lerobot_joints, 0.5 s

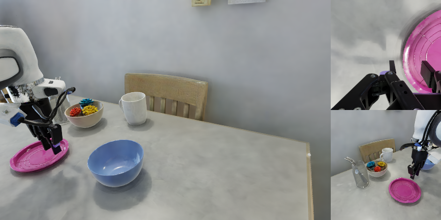R joints 15 25 -3 -124 1 150 10, 553 115 66, 0 0 -100, 1 100 0, 42. Camera 283 -465 431, 76 46 -45, 49 -87 -8
{"j1.pos": 14.9, "j2.pos": 25.2, "j3.pos": -3.1, "j4.pos": -123.8, "j5.pos": 1.1, "j6.pos": 149.7, "j7.pos": 9.5, "grip.pos": 48}

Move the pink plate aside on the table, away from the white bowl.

{"j1.pos": 14.6, "j2.pos": 32.0, "j3.pos": -2.5, "j4.pos": -122.0, "j5.pos": 1.8, "j6.pos": 154.5, "j7.pos": 9.3, "grip.pos": 47}
